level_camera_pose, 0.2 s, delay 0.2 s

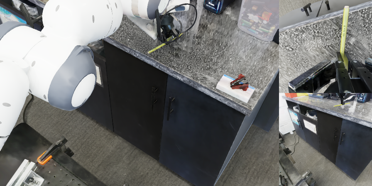R 97 772 854, 16 98 12, -62 0 78, 6. Camera 822, 0 78 62, 100 0 0
R524693464516598512438500578006

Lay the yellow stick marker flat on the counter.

R524693464516598512438500578000
